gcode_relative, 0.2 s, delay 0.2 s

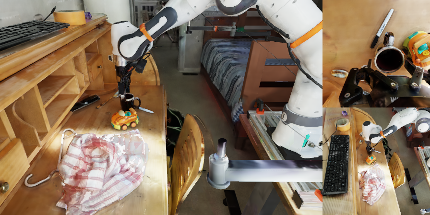R 689 -261 83, 1 -1 -100, 3 100 -1, 88. Camera 469 652 532, 4 -87 -48, -100 -5 0

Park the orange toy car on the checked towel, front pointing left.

G91 G1 X-3.9 Y17.7 Z-1.7 A0.0 B-0.2 C7.7 S88.1
